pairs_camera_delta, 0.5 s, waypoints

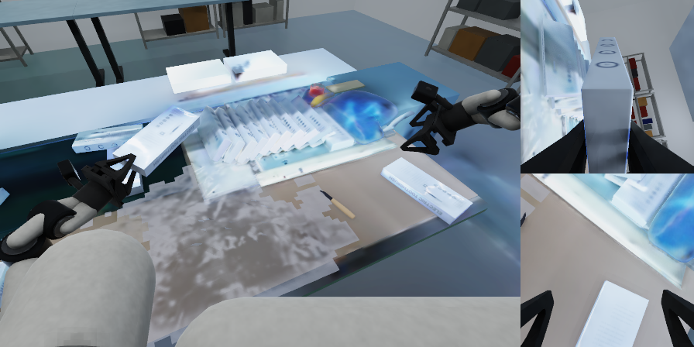R 381 -98 652, -44 23 87, 51 -73 45, 90. L -299 -26 599, 41 -67 61, 16 -61 -78, 29. Base. Camera 583, -1 -69 -72

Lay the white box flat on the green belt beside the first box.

R: position x=+58 y=+31 z=+12 rotation rx=-2.7 ry=+7.5 rz=+10.1 | L: position x=-59 y=+6 z=+10 rotation rx=-3.6 ry=-7.1 rz=-11.3 grip=-14 | base forward=+0 left=+0 turn_left=+0.0
